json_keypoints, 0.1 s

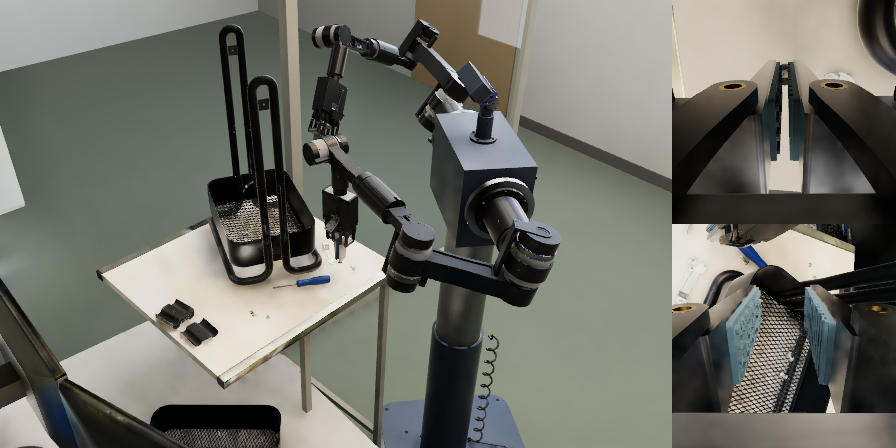R 404 -167 305, 25 62 -74, 61 49 62, 25. L 361 -24 59, -1 -1 -100, 70 -72 0, 3. Camera 539 1559 1251, -9 -82 -56, -99 10 0
{"right": {"points": [373.8, -241.2, 393.9, 390.7, -177.6, 291.1, 418.1, -155.5, 319.1]}, "left": {"points": [361.4, -22.9, 178.6, 368.6, -32.2, 58.6, 352.4, -15.6, 58.6]}}

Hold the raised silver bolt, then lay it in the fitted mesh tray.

{"right": {"points": [373.8, -241.1, 393.9, 390.0, -177.9, 290.5, 418.5, -154.9, 319.6]}, "left": {"points": [360.4, 6.6, 213.8, 367.9, -16.2, 95.8, 353.5, -2.4, 94.0]}}
